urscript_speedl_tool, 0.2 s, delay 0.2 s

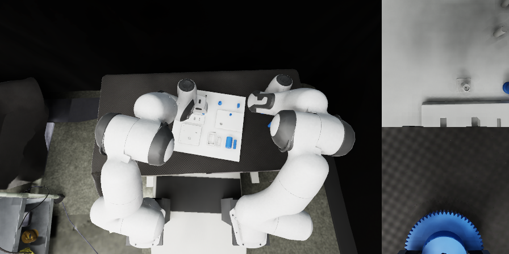R 402 1129 502, -1 100 -1, 98 0 -18, 32. L -16 1101 471, 2 100 1, 98 -2 -19, 30. Camera 1173, 0 95 32, 100 0 0

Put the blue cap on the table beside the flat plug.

speedl(in_tool([0.001, 0.003, 0.010, 0.00, 0.00, 0.00]), a=5) # right
rq_move(255) # right
speedl(in_tool([0.011, 0.078, -0.004, 0.00, 0.00, 0.00]), a=5) # left
rq_move(156) # left
